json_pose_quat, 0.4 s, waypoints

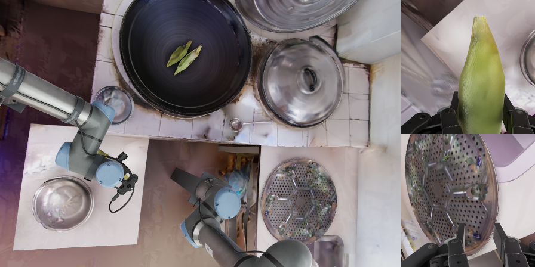R -99 -902 418, 65 -16 -74, -72 19 -67, 35. L -86 -15 411, 1 1 -100, -96 27 -1, 45. Camera 3 2 1551, 17 -23 -96, 47 -83 28
{"right": {"position": [-0.099, -0.902, 0.418], "rotation": [0.224, -0.572, 0.737, -0.281], "gripper": 0.035}, "left": {"position": [-0.086, -0.015, 0.411], "rotation": [0.006, -0.605, 0.796, 0.000], "gripper": 0.045}}

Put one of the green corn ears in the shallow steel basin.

{"left": {"position": [-0.219, 0.029, 0.326], "rotation": [0.002, -0.609, 0.793, -0.003], "gripper": 0.004}}
